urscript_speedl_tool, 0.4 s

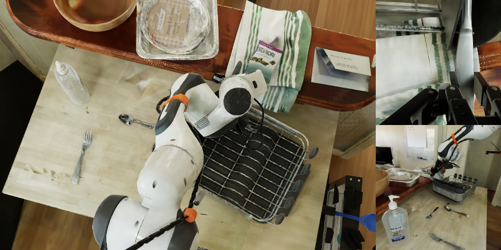R 146 1330 538, 6 86 50, -92 -15 37, 21. Camera 1518, 0 96 28, 100 0 0

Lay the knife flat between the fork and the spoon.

speedl(in_tool([-0.037, 0.004, -0.035, 0.00, 0.00, 0.00]), a=5)
rq_move(254)
